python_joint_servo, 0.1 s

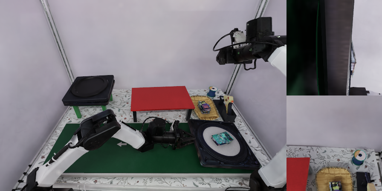R joints 4 90 105 -46 1 1, 447 -369 388, 85 4 -52, 5 -100 0, 78. L joints -62 147 90 50 26 -88, 231 -211 78, 2 -99 -10, 1 -10 99, 21. Camera -200 -4 667, 80 3 -60, 2 -100 -2
right.servo_j([0.067, 1.578, 1.828, -0.803, 0.021, 0.012])
right.gripper.move(0.078)
left.servo_j([-1.085, 2.560, 1.568, 0.880, 0.456, -1.540])
left.gripper.move(0.021)

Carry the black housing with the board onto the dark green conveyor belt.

left.servo_j([-1.086, 2.544, 1.576, 0.811, 0.446, -1.525])
left.gripper.move(0.034)
